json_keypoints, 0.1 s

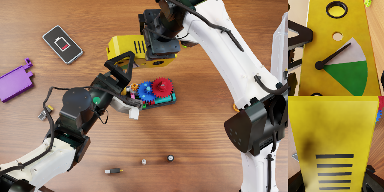R 377 12 203, 5 33 -94, -98 -18 -12, 61. L 341 69 180, 84 -53 -15, 4 33 -94, 94. Camera 19 35 906, 31 -2 -95, -1 -100 1
{"right": {"points": [370.5, -28.5, 315.9, 415.9, 19.1, 207.7, 337.3, 4.2, 198.2]}, "left": {"points": [240.2, 132.6, 198.1, 343.1, 88.4, 126.9, 338.0, 50.3, 233.9]}}

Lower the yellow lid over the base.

{"right": {"points": [370.6, -28.5, 315.8, 396.0, 15.3, 205.2, 357.4, 8.0, 200.5]}, "left": {"points": [252.3, 125.6, 196.1, 354.6, 81.9, 123.6, 351.8, 45.1, 231.7]}}
